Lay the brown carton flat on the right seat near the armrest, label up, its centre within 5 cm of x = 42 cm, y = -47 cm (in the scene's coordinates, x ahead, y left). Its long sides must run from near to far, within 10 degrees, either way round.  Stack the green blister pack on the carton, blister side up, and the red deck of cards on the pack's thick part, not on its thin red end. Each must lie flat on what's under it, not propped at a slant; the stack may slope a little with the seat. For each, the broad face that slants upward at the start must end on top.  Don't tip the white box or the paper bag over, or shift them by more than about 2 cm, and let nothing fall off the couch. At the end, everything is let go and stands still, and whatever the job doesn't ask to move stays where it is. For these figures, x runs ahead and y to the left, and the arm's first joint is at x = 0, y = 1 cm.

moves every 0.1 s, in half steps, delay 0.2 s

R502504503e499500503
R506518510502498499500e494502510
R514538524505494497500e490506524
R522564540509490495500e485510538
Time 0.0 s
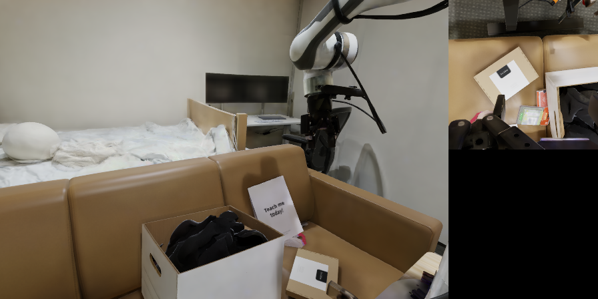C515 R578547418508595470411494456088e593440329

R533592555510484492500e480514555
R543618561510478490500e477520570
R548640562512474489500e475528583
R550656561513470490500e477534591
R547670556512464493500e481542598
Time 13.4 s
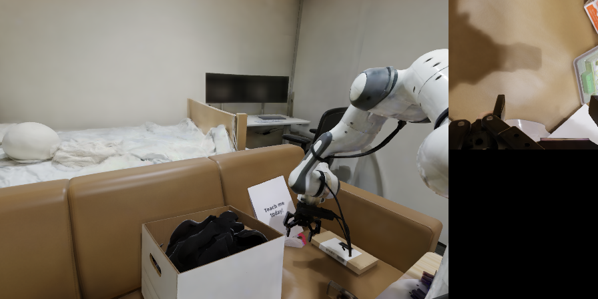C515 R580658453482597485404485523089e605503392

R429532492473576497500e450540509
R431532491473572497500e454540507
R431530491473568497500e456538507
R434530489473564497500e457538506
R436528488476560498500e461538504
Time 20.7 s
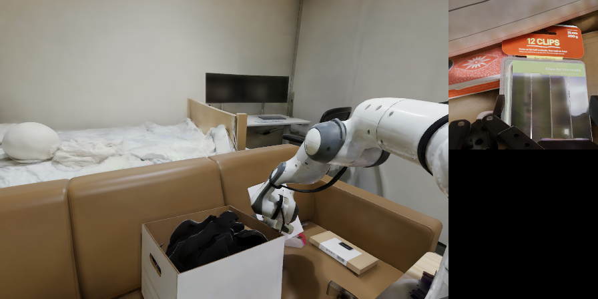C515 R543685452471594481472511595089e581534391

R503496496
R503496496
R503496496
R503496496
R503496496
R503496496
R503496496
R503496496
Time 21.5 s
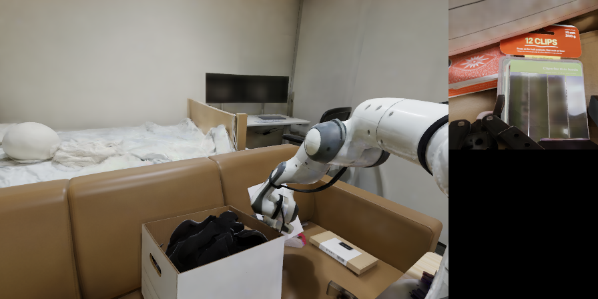C515 R543685452471594481472510595089e581534391

R503496496
R503496496
R502496495
R502498495
R500498496
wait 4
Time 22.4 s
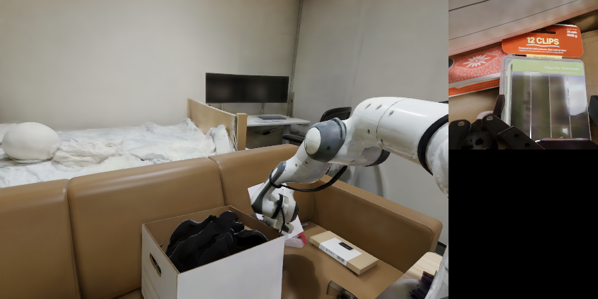C515 R543685452471594481471511595089e581534391

hold
R500500500498500501460
R500500500498500501460
R500500500498500501460
R500500500498500501460
R500500500500500500460
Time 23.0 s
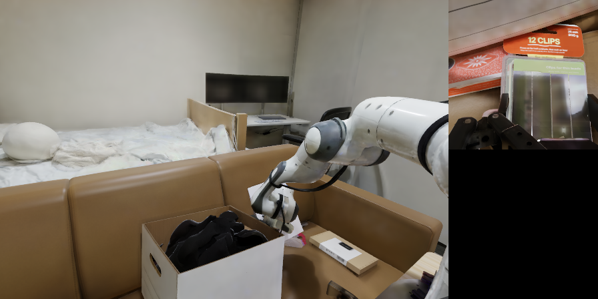C515 R543684452471594480471511595081e581533391

R500500500500500500460
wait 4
R511496499
R522492495
R533486489
R540480482
R546468479501502502490
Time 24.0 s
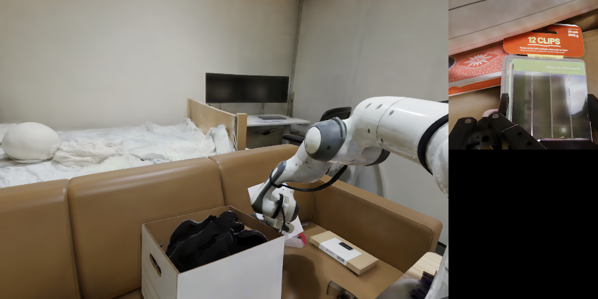C515 R545684452472594480472512595081e582532391

R551458481502506503490
R553446480504512503490
R549434477506518503490
R552418471506528503490
R553402468506536503490
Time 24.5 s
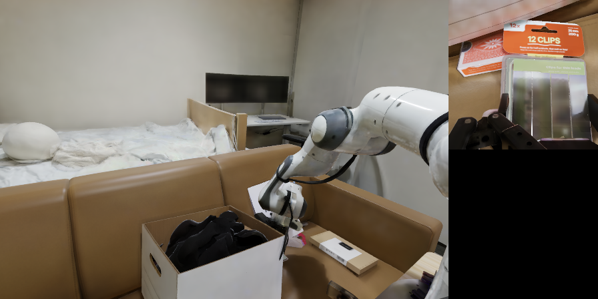C515 R554678449472594480477514596081e587523393

R570398477508544507490
R586398486509548509490
R593414498512548509490
R593432507512544509490
R583448513514538508490
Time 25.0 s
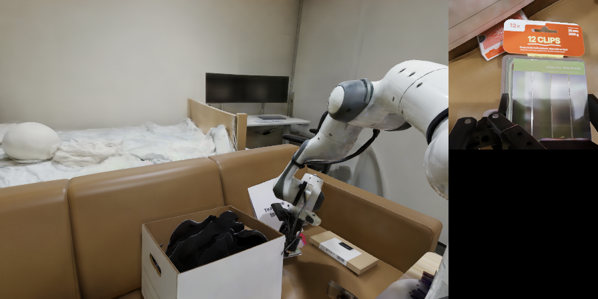C515 R568664447466593490503512599081e597507393

R577456519513536507490
R573458524515536506490
R570460527515536506490
R576466529515536506490
R582472532515536506490
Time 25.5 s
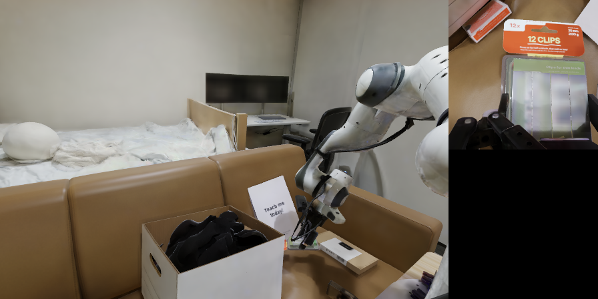C515 R585657449461592502527509596081e613499389

R585478533515536506490
R589486533515536506490
R590490534515538506490
R589496537514538504490
R590500539514538504490
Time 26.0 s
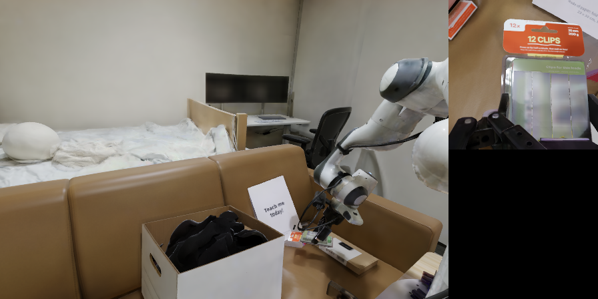C515 R602653453458590516548507587081e626498385

R591506541515538503490
R592508545515538503490
R594518549515540503490
R596526549514540504490
R592530550514538504490
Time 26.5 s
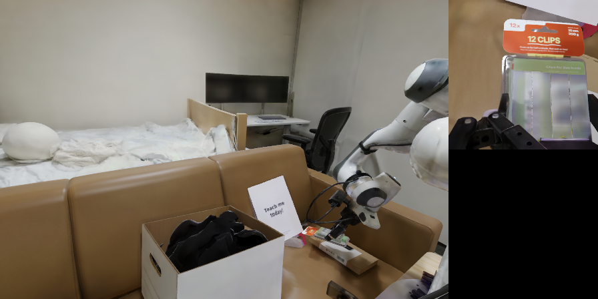C515 R619652456460587528566506575081e638500380

R568528544512528500490
R557532541511524499490
R547534540510520497490
R544534537510520497490
R542532534508518498490
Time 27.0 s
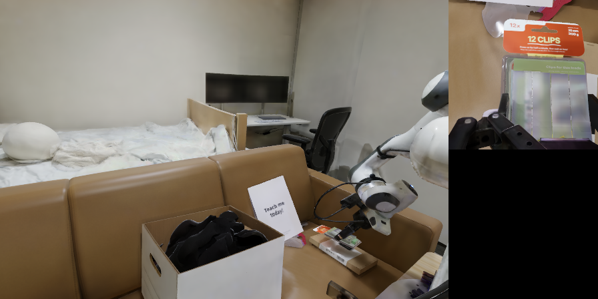C515 R631655459462585537577506564081e645506377

R540530530508516498490
R539526529508514498490
R533522527508514498490
R531520526507514496490
R530520525507514496490
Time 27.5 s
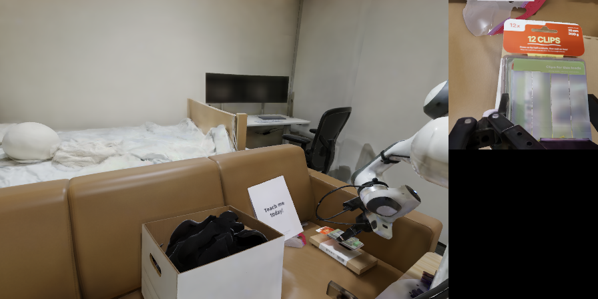C515 R635659461464584541580506559081e647511376

R532520524507512496490
R528518521507510496490
R524516519507510496490
R519512517506508494490
R518510515504508495490
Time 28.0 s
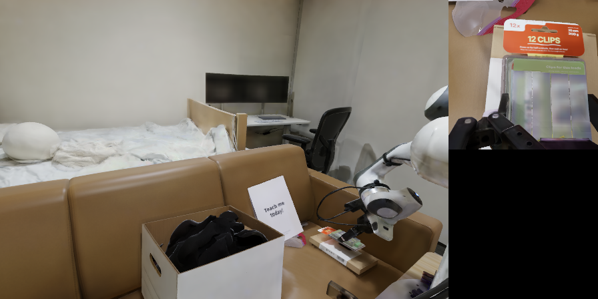C515 R637660463465583542582506557081e648513376

R518510515504508495490
R518510515504508495490
R514510513504506495490
R509508509
R505506504
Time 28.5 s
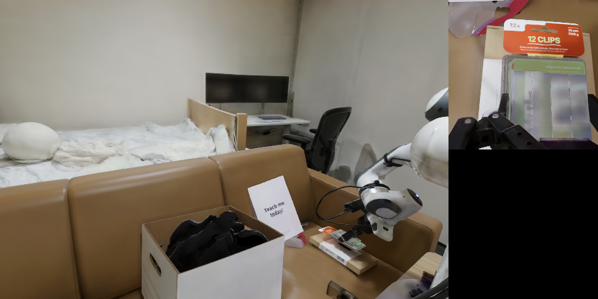C515 R639661464467583545584504554081e648515376

hold
hold
hold
R499496498
R499496498
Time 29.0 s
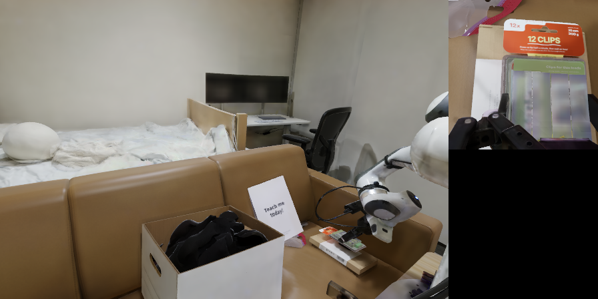C515 R640662465468583546584503554081e649517375

R499496498
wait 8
R498498497
R498498497
R497500495
R497500495
R498500497
hold
hold
hold
hold
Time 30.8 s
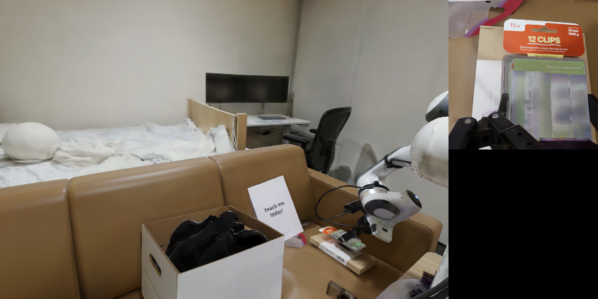C515 R639662465468583546584503554081e649516375

hold
R498516497
R496526493
R496534493498498501490
R494540494
R495540498
R495536503
R496536509
R500536512
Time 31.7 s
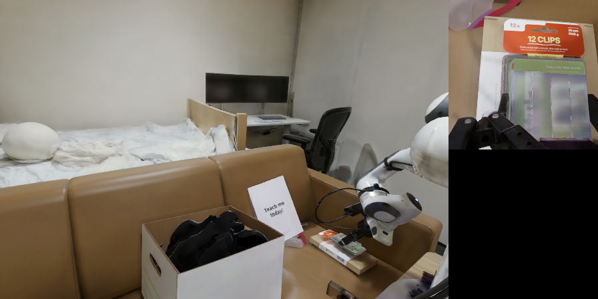C515 R638665462467584544584504554081e649518375

R501538513
R502536515
R502532515
R503526517
R503522517
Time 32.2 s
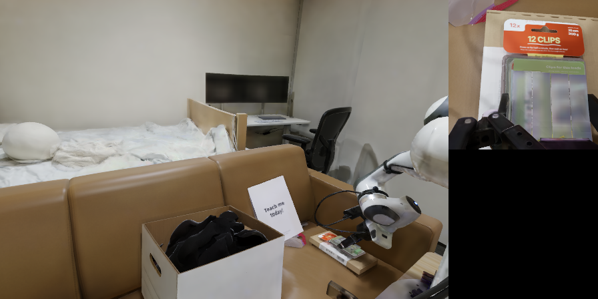C515 R637668461467584544584505554081e649520375

R504520516
R503520514
R502520512
R500516509
R501508506
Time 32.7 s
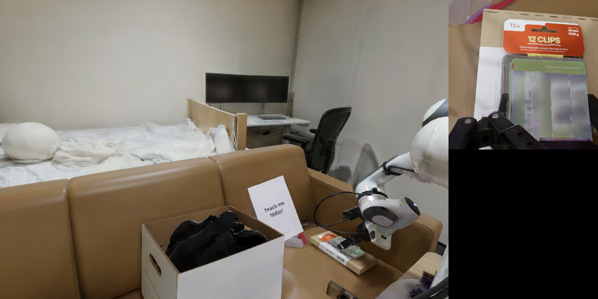C515 R638669462468583544584504554081e648522376

R500502504
hold
R501500502500500500514
R500500500500500500507
R499500498500500500507
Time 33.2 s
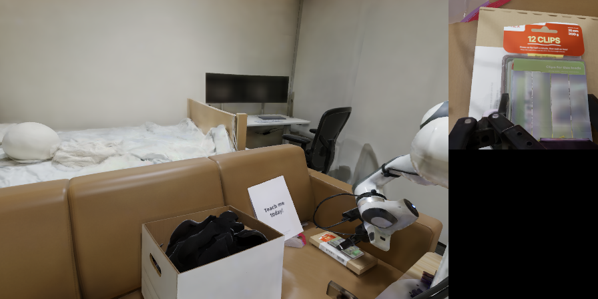C515 R638670463468583545584503554081e648524376

hold
R500486496
R504470495
R511438491
R516406489
R522372481
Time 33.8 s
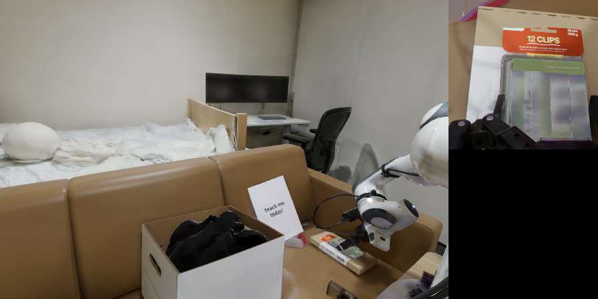C515 R639670464468583545584502555088e648521376

R520346470
R509374467496500505500
R497412463495502507500
R487450461494502506500
R483476461494502506500
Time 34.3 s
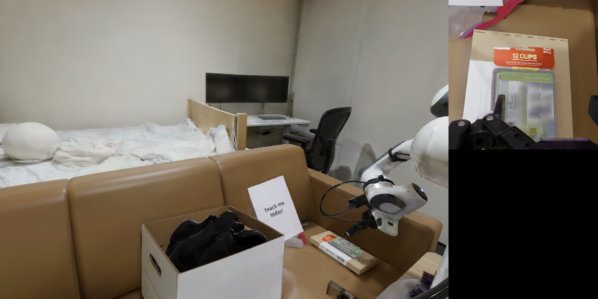C515 R644652466469583547583499555088e650510374

R484484468494502506500
R490482474496504505500
R495480482497504504500
R498480488
R497486495
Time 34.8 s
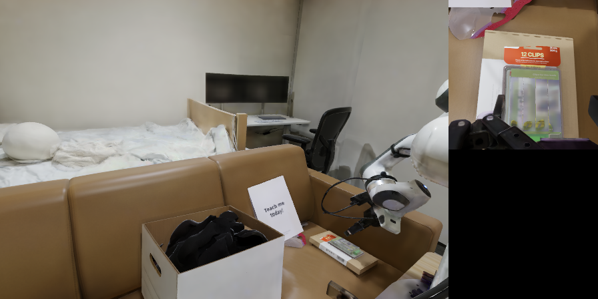C515 R643651462468583545583502555088e650505373

R496492500
R495498503
R497504504
R500506504
R502506503
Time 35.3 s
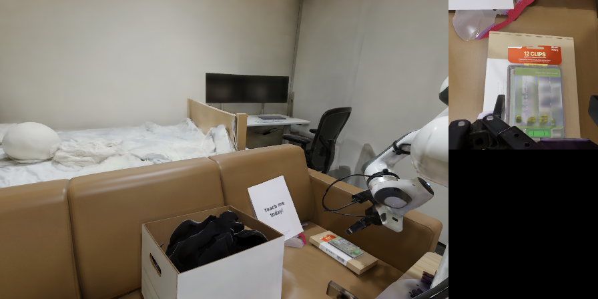C515 R642648461468583545584503555088e650502372

R502506503
R502506503
R500506504
R500506504
R500506504
R501504506
R503504505
R504502507
R503502505
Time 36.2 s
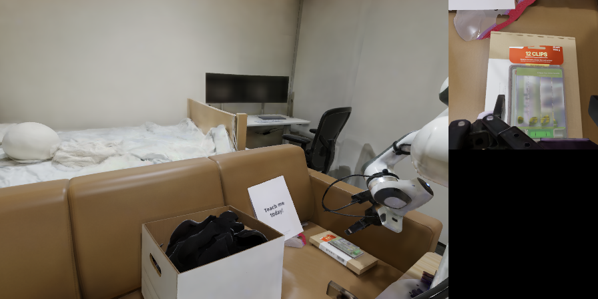C515 R642649460468583545584503554088e650503372

R502502503
hold
hold
hold
hold
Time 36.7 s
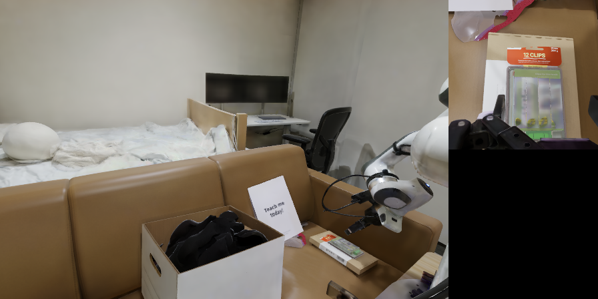C515 R642649461468583545584503554088e650504372

R493502499500496500500e496498505
R468508500501486497500e486500512
R432518497503472496500e472504525
R390528495504456495500e453508540
R351540487504442495500e435512552
R322548476508430493500e418514562
R306554464510422492500e402516566
R296556451514416492500e390516566
